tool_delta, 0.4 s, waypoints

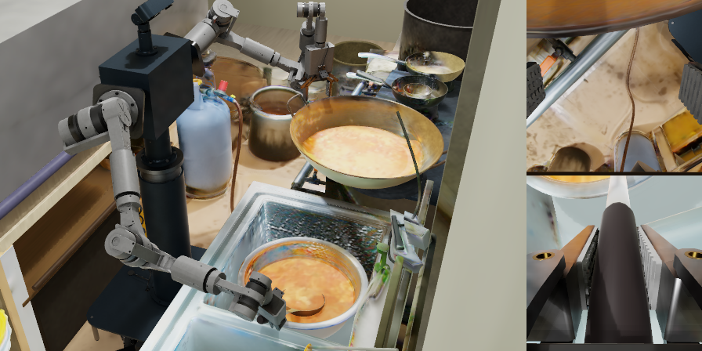R 14 1164 1055, 6 88 47, 80 24 -55, 23. L 193 996 1954, -1 100 0, -92 0 -40, 81. Camera 1196, 0 56 83, 100 0 0

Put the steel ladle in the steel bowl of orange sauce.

R499500502499497499477 L500501500500500500500
